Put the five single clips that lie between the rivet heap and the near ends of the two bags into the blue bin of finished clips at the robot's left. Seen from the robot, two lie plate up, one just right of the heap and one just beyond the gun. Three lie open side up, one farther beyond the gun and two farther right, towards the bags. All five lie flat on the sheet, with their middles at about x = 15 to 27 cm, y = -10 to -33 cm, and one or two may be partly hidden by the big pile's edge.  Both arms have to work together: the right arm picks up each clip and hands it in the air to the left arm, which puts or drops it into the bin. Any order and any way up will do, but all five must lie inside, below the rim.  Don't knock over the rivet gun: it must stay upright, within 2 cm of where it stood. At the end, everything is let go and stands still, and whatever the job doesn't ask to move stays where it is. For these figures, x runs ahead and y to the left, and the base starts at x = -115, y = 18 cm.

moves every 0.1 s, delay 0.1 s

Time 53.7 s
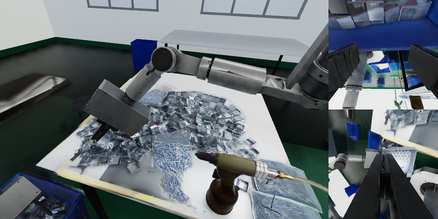C536 R452585331436577500577564502001e568530311 L412652310558581491521496598073e329548276 E500536

L572425549502488481500e507504512
L601378556497484470500e510505518
L563417533499492480500e507503513
L547425516497496484500e507501511
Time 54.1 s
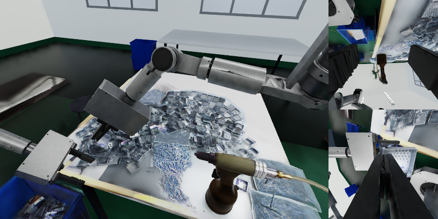C536 R453585331436577500577564502001e568530311 L443617328581559501503493600073e332550282 E500536

L554404513494495479500e508500513
L537426507498498484500e506499509
L513473501499500495500e502499504
L502495500
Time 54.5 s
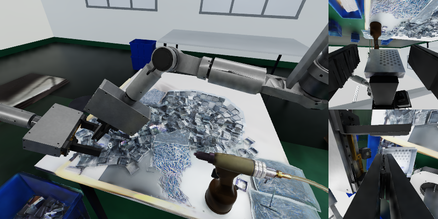C536 R452585331436577500577564502001e568530311 L458590332591542503497499600073e334550285 E500536

hold
hold
hold
L501500500500500500460
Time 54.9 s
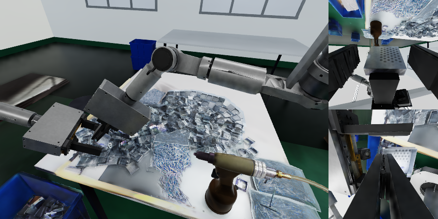C536 R452585331436577500577564502001e568530311 L458590331591542503498499600073e334550285 E500536

L500500500500500500460
L500500500500500500483
L500500500500500500491
L500500500500500500491
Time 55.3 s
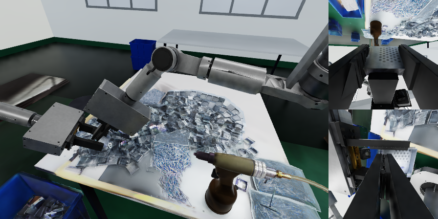C536 R452585331436577500577564502001e568530311 L458589332591542503497499600040e334550285 E500536

L500500500500500500491
R500500500500500500540
R500500500500500500540
R500500500500500500521
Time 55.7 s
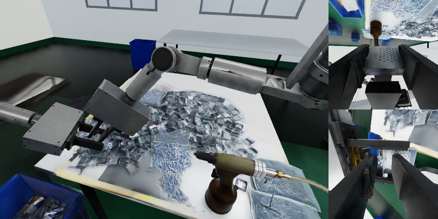C536 R452585331436577500577564502041e568530311 L458590332591542503498499600040e334550285 E500536

hold
hold
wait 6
L494515501501500503490e499501499
L475556500504501511490e497502495
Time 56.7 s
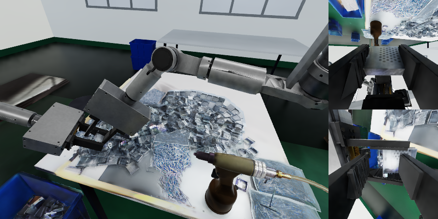C536 R452585331436577500577564502043e568530311 L457592332590543503498498600040e334550284 E500536

L448604491505505521490e494502491
L419636471505510530490e493503489
L393646444503516534490e491502485
L433582460500511519490e495500491
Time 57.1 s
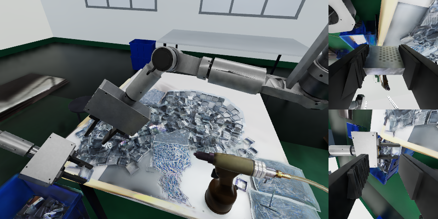C536 R452585331436577500577564502043e568530311 L424645320565576496516491598040e332551281 E500536

L426571445497514518490e495499492
L387590412496525525490e493498488
L426553437495515516490e495499492
L436534440494514512490e496498493
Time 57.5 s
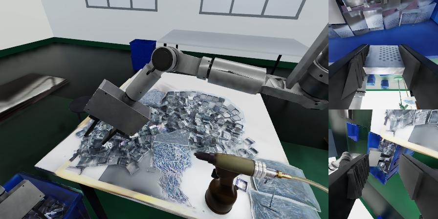C536 R452585331436577500577564503043e568530311 L389673293539589479540504592040e329551277 E500536

L422534427493520513490e496497492
L442520442493514509490e497497494
L478506477497505503490e499498497
L496501496
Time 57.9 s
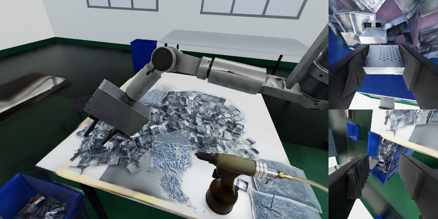C536 R452585331436577500577564502043e568530311 L368682272523591465556517581040e328550275 E500536

hold
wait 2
R503502503501499500500e502501501
R513508510504497498500e508500504
R527516518508495495500e516498506
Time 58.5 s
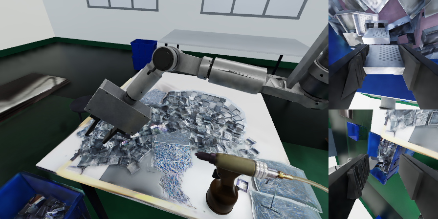C536 R454586333437577501577563506043e571529312 L369682272523591465557517581040e328550275 E500536

R540522526511493493500e523497508
R552529531513491490500e530497509
R565535534515489487500e535497509
R576539533515486486500e541496509
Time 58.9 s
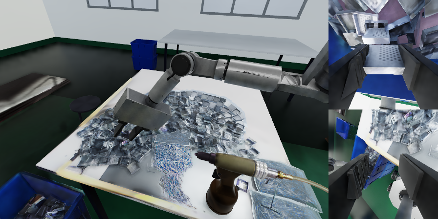C536 R476598346448585509583547529043e583528315 L369682272523591465557517581040e328550275 E500536

R587543530513485484500e546496507
R596545524511484483500e547496504
R601545516508483482500e549496501
R605545507505483482500e548497498
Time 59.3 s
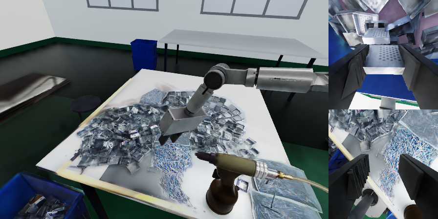C536 R517618356469594514580518557043e602527317 L369682272523591465557517581040e328550275 E500536

R604542498502483483500e549498495
R600539488500483484500e546499492
R592535480497484487500e542499490
R581530474496486489500e537499489
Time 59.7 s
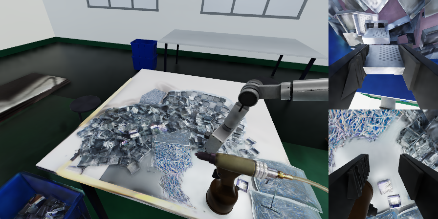C536 R560635351489599509563500578043e621526314 L369682272523591465557517581040e328550275 E500536

R569525472495488491500e532500489
R555518474495490493500e525500490
R539513479496493495500e518500492
R522507488498496498500e511500495
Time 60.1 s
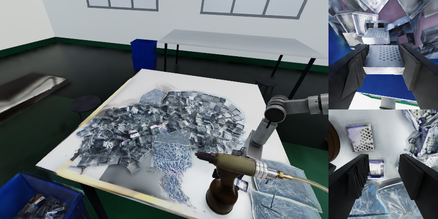C536 R584644340499600501550500587043e632526311 L369682272523591465557517581040e328550275 E500536

R508503495e504500498
R502500499
hold
hold
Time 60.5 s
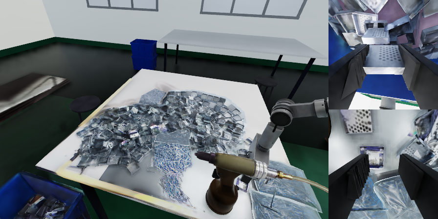C536 R586645339500600501548500587043e634526310 L369682272523591465557517581040e328550275 E500536

hold
R500504500500502500477 L500499500500500500533
R501508500500503500477 L500499500500500500533
R501510500500502499493 L500499500500500500512
R501511499 L500498500
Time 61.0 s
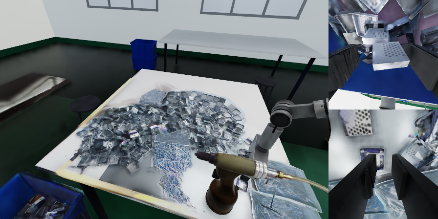C536 R586647339500600501551500586022e634526310 L368682272523591465556517581073e328550275 E500536

R500510499
R501509499 L500499500
R501509500 L501499500
R500508500 L501498501
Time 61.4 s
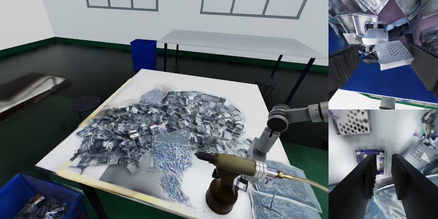C536 R586651339500600501551499586022e632528311 L368681272523591465556516581073e328549274 E500536

R500506499 L500498501
R500504499
R501502500499500500479
R501501500500500500479
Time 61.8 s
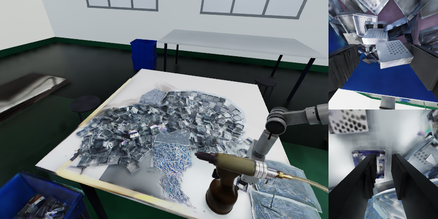C536 R586653339500600501551499586000e632530312 L368681273523591466556516581073e328549274 E500536

hold
hold
hold
R500494500 L500495500
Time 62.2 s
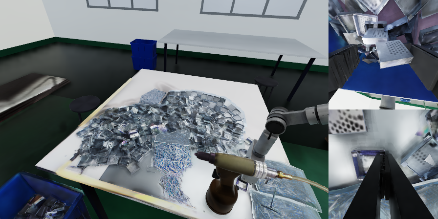C536 R586653339500600501551499586001e632529312 L368681273523591466557516581073e328549274 E500536

R499488500 L500491500
R499486500 L500491500
R500486500 L500491500
R500486500 L500491500
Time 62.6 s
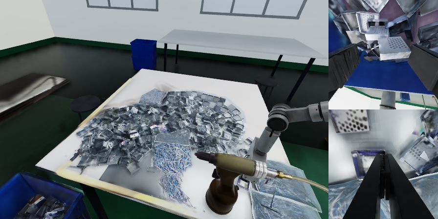C536 R586648339500600501551499586001e633527311 L368677272523591465557516581073e327547272 E500536

R499486500 L500490501
R499492500 L500494501
R500498500
hold
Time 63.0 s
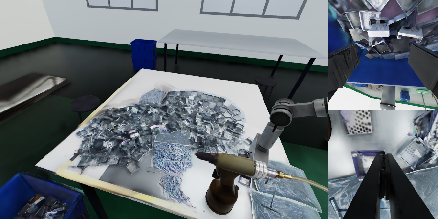C536 R586644339500600501551499586001e634525310 L368674272523591465556516581073e327545271 E500536

hold
hold
R496499502500501501500e499501501
R484495508501504502500e494501503
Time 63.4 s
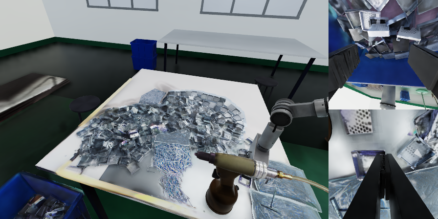C536 R586644339500600501551500586001e633525310 L368674272523591465556516581073e327545271 E500536

R469491515503507504500e487501506
R454487520504509506500e481501508
R441482522504511508500e475502510
R429477521504513511500e471502510
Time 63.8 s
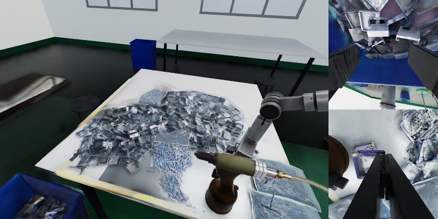C536 R567638347492599507563500577001e626526313 L368674272523591465556516581073e327545271 E500536

R419473517502515513500e466503510
R410469511500516514500e461504510
R405465505498517516500e459505508
R403462497496517517500e458505506
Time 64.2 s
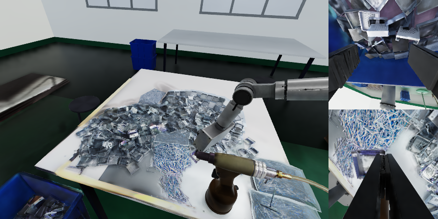C536 R529624353472595512580516558001e610527317 L368674272523591465556516581073e327545271 E500536

R405461489493517517500e457506504
R408460482490517517500e457506501
R415461477488515516500e459506499
R424464473487513514500e462506497
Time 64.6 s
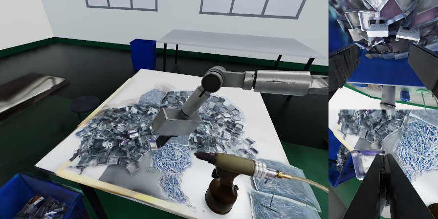C536 R489607347451587509584544532001e593529317 L368674272523591465556516581073e327545271 E500536

R434466472487512513500e467506496
R444470472487510511500e471505495
R457476477488508508500e477504495
R470482482491506506500e483503496
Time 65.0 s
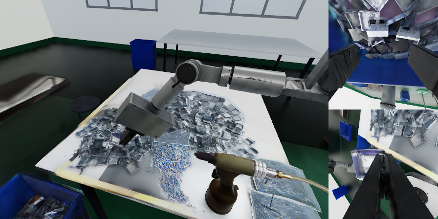C536 R465594336438579502578562507001e581531316 L368674272523591465556516581073e327545271 E500536

R484490489495503503500e491502498
R494497496e496501499
hold
hold
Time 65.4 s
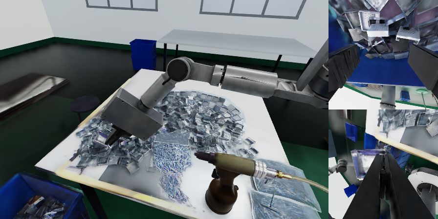C536 R460591333436577500577564502001e577532315 L368674272523591465556516581073e327545271 E500536

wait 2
L512498511502497499500e500501501
L543489540505489494500e502505505
L580471573507480486500e504509510
L609444595508475479500e507510515
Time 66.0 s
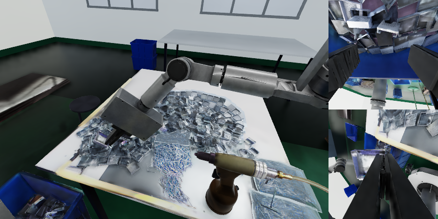C536 R460591333436577500577564502001e577532315 L386668288537590476542507590073e328546273 E500536

L625412600506473472500e509509518
L574441557503486482500e506505511
L570427547501489481500e507504513
L598381553497483470500e510504517
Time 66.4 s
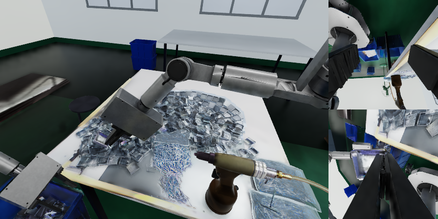C536 R460591333436577500577564502001e577532315 L427638320568573496512495599073e331549279 E500536

L561418531500492481500e506501511
L546425517498496484500e506500511
L553406514494495479500e508500513
L536429507497497484500e505499508
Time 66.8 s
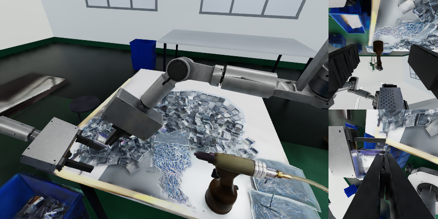C536 R460591333436577500577564502001e577532315 L454596331589546503498498600073e333550283 E500536

L512474501499499495500e502500503
L502495500
hold
hold
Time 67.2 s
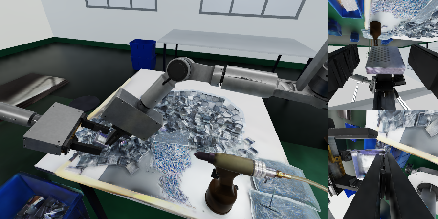C536 R460591333436577500577564502001e577532315 L457590332591542503497499600073e334550285 E500536

hold
L500500500500500500460
L500500500500500500460
L500500500500500500483
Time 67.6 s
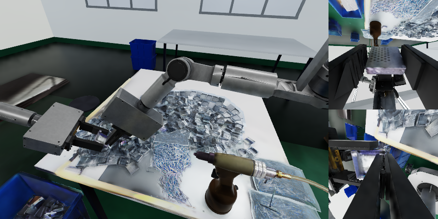C536 R460591333436577500577564503001e577532315 L457590332591542503497499600040e334550285 E500536

L500500500500500500491
L500500500500500500491
L500500500501500500491
R500500500500500500540
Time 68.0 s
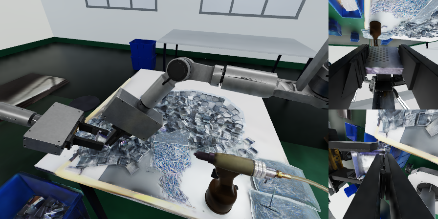C536 R460591333436577500577564503001e577532315 L457590332591542503497500600040e334550285 E500536

R500500500500500500540
R500500500501500500521
hold
hold
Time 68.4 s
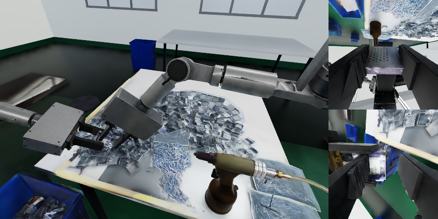C536 R460591333436577500577564502043e577532315 L457590332591542503497499600040e334550285 E500536

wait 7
L496509501500500501490e500501500
L484533503502501506490e499501498
L467564502504502513490e497502495
L449590496505504519490e495502492
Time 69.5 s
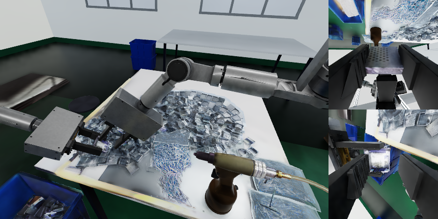C536 R460591333436577500577564502043e577532315 L451604332586550503500494600040e334550284 E500536

L431607484504508523490e494501491
L413614468503511525490e494500489
L399611451501515526490e493499488
L390599434498519526490e493499488
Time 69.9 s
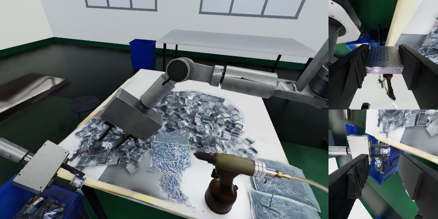C536 R460591333436577500577564502043e577532315 L415651320562578494521491597040e331551280 E500536

L389580424495521523490e494498488
L395560420492520520490e495497490
L409540425492518516490e496497492
L431523441493515511490e497497494
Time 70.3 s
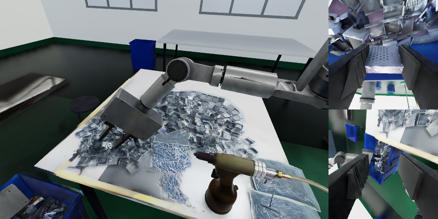C536 R460591333436577500577564502043e577532315 L371678287530591472551509586040e329550276 E500536

L459511464495509506490e498499497
L486503487498503502490e499500499
L497500497
hold
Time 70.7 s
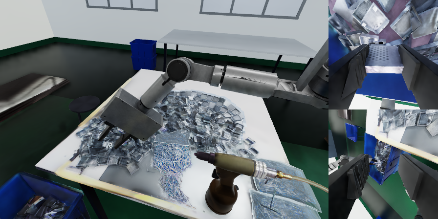C536 R460591333436577500577564502043e578532315 L360681278523591466557516581040e328549274 E500536

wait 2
R509507504500501498500e505500502
R536527515500504492500e518498505
R572550527501508485500e534495507
R606567532500511479500e547493507
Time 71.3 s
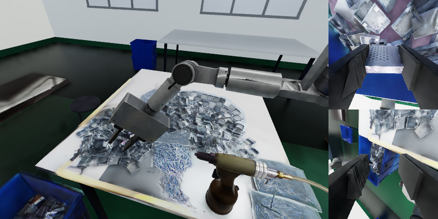C536 R475603338446584504584555498043e586531316 L360681277523591466557516581040e328549274 E500536

R632575528498514475500e554492504
R649574516495517474500e558492500
R651566498493517475500e556492496
R638553484493515478500e549494493
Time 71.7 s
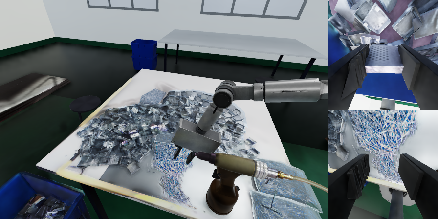C536 R537635344482598506595519474043e607528317 L360681278523591466557516581040e328549274 E500536

R609536478493512483500e539495492
R565519484495508490500e523498495
R524506493498503496500e509499498
R504501499
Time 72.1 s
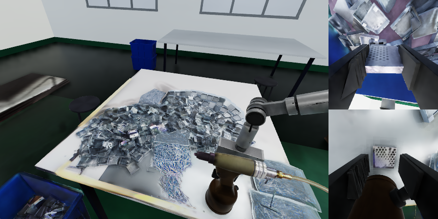C536 R569645338500600500592500461043e620527315 L360681278523591466557516581040e328549274 E500536

hold
hold
hold
hold
R499505501500503500517 L500500500500500500533
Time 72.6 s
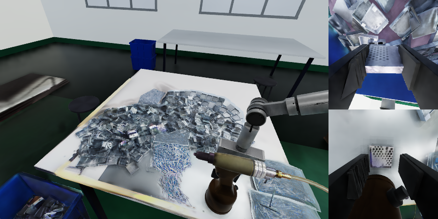C536 R568645338500600500592500462043e620527315 L360681278523591466557516581040e328549274 E500536

R498511501500505500517 L501499500500500500533
R498513501500504500500 L500499500500500500512
R499513501 L500499500
R500513500
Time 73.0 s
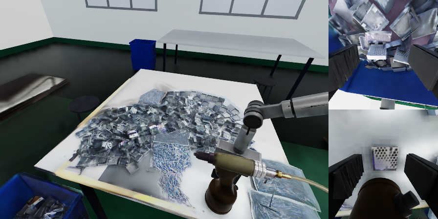C536 R567649339499600500590501457061e618529316 L360681278523591466556516581073e328549274 E500536

R501512499 L500499500
R501507499
R500504500 L500499500
R500505500 L500498500
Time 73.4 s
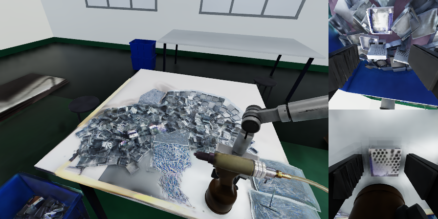C536 R567652339500600500590500457061e617531317 L360681278523591466556516581073e328549274 E500536

R500503500500501500469
R500501500500501500469
R500500500500500500491
R500500500500500500491
